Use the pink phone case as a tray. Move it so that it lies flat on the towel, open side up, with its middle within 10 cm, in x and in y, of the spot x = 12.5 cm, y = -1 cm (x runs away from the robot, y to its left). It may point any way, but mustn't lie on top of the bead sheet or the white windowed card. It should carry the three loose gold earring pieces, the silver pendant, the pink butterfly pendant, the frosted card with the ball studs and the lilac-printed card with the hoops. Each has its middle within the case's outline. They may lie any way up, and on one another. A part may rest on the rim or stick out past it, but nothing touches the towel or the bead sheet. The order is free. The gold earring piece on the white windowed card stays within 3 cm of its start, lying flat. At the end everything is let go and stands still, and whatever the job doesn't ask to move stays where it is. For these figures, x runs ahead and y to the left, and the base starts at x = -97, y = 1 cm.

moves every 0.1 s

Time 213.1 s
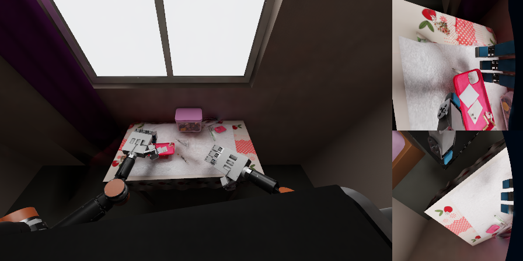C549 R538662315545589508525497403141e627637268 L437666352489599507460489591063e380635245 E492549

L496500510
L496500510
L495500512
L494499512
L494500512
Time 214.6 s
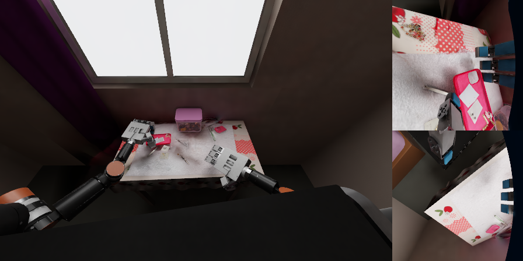C549 R538662315545589508525497403141e627637268 L429668371490599506460490591063e378627260 E492549

L498502507
L499504507
L499503507
L499503506
L499503505
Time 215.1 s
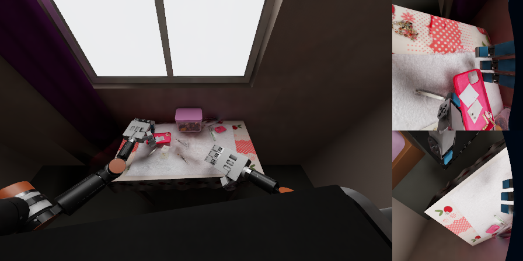C549 R538662315545589508525497403141e627637268 L429670375490599506460490591063e379624263 E492549

L499502505
L500502503
L500502503
L500502503
L500501503
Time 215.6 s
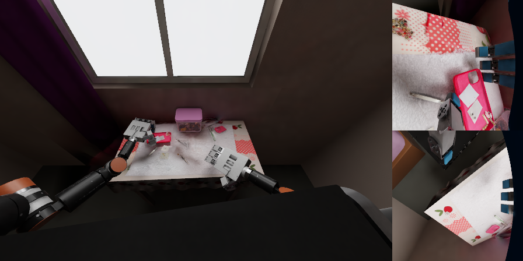C549 R538662315545589508525497403141e627637268 L429671377490599506460490591063e379622266 E492549

L500502503
L500502503
L500501502
L500501502
L500501502
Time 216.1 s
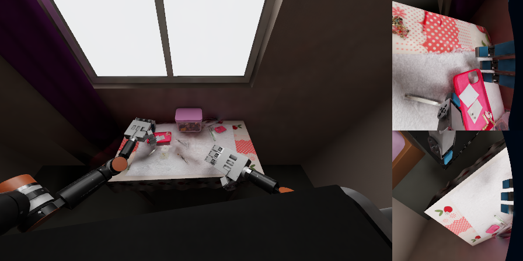C549 R538662315545589508525497403141e627637268 L428672378490599506460490591063e380621267 E492549

L500501502
hold
L500501501
L500502502
L500501502
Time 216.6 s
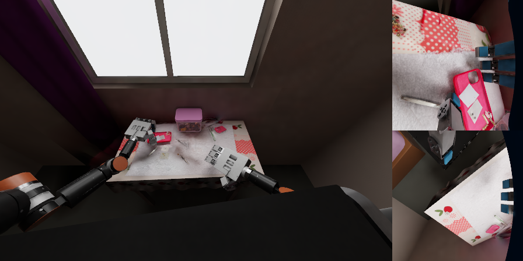C549 R538662315545589508525497403141e627637268 L428673379490599506460490591063e380620268 E492549

L500501502
hold
L500501501
L500501501
hold
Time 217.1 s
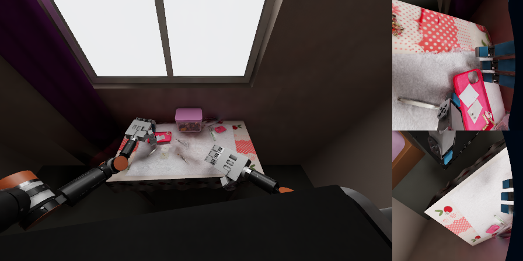C549 R538662315545589508525497403141e627637268 L428674380489599506460490591063e381619269 E492549

hold
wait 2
L501501500
L500502500
L500502500
L500502500
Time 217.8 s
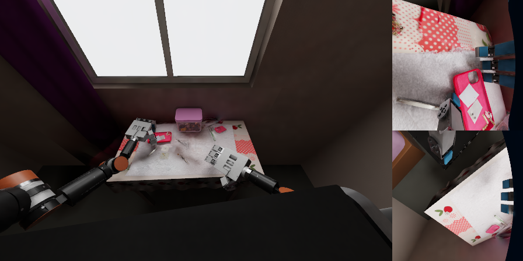C549 R538662315545589508525497403141e627637268 L428674380489599506460490591063e381619270 E492549

L500502500
L500502500
L500502500
L500502500
L500502501
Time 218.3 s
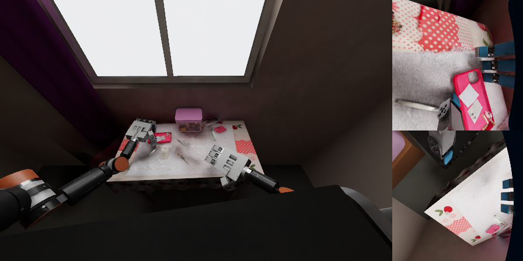C549 R538662315545589508525497403141e627637268 L428675380489599506460490591063e381619270 E492549

L500502501
L500502500
L501502500
L501502500
L500502500
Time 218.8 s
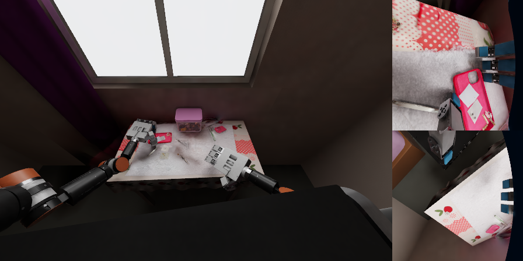C549 R538662315545589508525497403141e627637268 L428676380489599506460490591063e382618270 E492549

L500500500
L500500500
hold
hold
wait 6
L500500500499500500500
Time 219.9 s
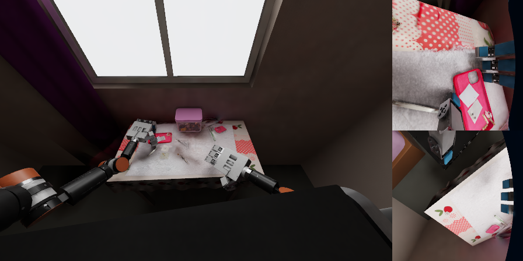C549 R538662315545589508525497403141e627637268 L428677380489599506460490591063e382618271 E492549

L500500500497500500500
L500500501497500499500
L500500500500500500500
L500500500500500500500
hold
